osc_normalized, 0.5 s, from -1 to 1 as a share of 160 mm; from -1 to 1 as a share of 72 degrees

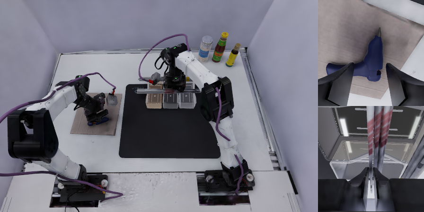R 410 -134 84, -1 2 -100, 100 -4 -1, 6. L 303 268 53, 8 -33 -94, -97 -26 1, 53. Camera -98 -26 857, 48 0 -88, -4 -100 -2

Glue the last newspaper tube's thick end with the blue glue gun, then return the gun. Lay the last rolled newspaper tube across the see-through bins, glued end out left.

[0.000, -0.003, 0.003, 0.000, 0.000, 0.000, 0.92, -0.001, 0.001, 0.006, 0.000, 0.002, 0.000, -0.23]
